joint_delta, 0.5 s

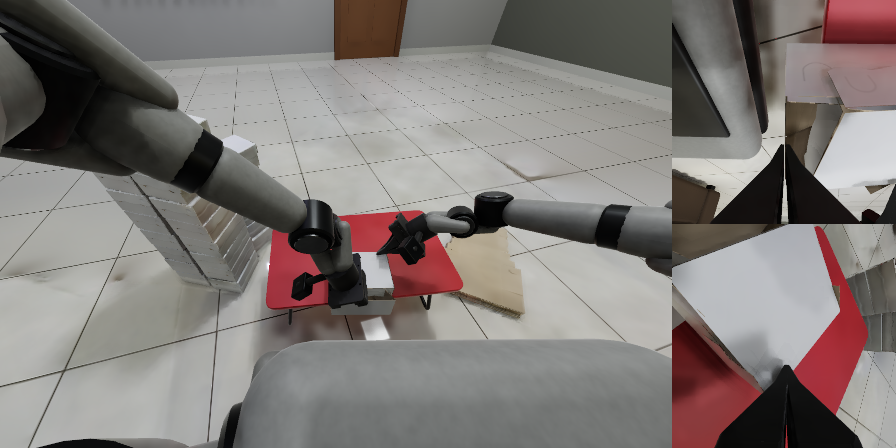R joints -48 56 -66 -98 -19 -38 -32, 422 -56 81, -3 72 -70, 51 61 61, 0. L joints -95 30 -116 -114 -116 -21 9, 299 9 75, -2 -35 -94, 100 0 -2, 1. Torso joints 27. Base. Camera 63 60 542, 70 -1 -71, -1 -100 0

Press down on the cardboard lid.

R504483505529523485477500 L500500500500500500500499 B500500500
